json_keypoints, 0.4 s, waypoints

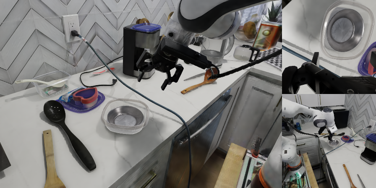R 444 27 156, 27 25 -93, 69 62 37, 87. Camera 159 509 468, 47 -70 -53, -81 -58 6
{"arm": {"points": [411.2, -3.1, 267.3, 407.4, -6.5, 136.1, 480.7, 60.1, 175.7]}}

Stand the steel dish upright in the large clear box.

{"done": true}
